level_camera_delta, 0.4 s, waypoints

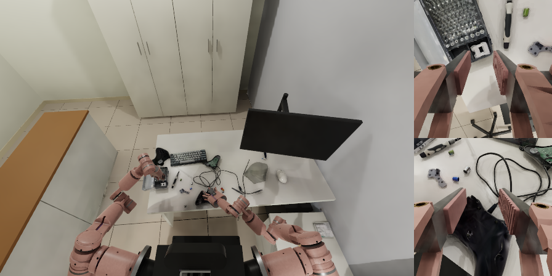R -16 1107 462, -41 66 63, 83 -1 55, 39. L -330 1070 529, 3 99 12, 97 0 -26, 28. Camera 1205, -1 77 64, 100 1 0

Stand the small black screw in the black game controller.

R488487509488498493501 L501500500499500500501
